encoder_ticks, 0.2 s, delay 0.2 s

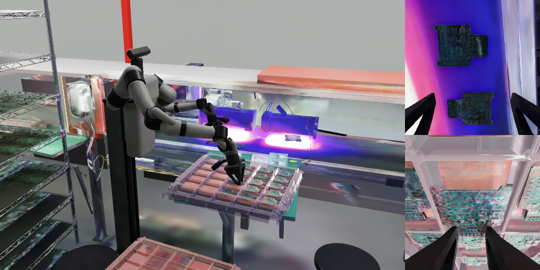R joints -49 27 -45 -69 -79 -50 -48, 567 -162 76, 31 -3 -95, 9 100 -1, 29. L joints 41 47 49 -142 -17 82 -79, 262 441 51, 26 -4 -96, -15 -99 0, 81. Camera 909 -1596 833, -32 88 -34, 94 34 0
1496,2355,1534,1266,1149,1477,1506,29,2519,2587,2609,430,1857,2978,1154,81

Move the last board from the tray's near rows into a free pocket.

1513,2342,1534,1283,1120,1485,1528,18,2519,2587,2609,430,1857,2978,1154,81
